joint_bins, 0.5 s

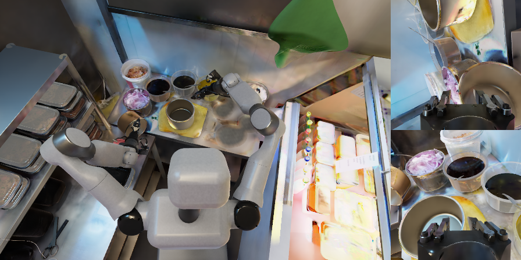R joints -128 -69 70 55 110 -22 -47, 707 -20 180, 25 68 -69, 84 -51 -20, 33. L joints 98 55 -27 -128 -45 32 -43, 549 298 147, 91 1 -40, -39 33 -86, 43. Camera -148 -21 1243, 50 -1 -86, -2 -100 0

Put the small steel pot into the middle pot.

155 161 123 172 122 137 132 100 143 147 125 143 109 115 119 129
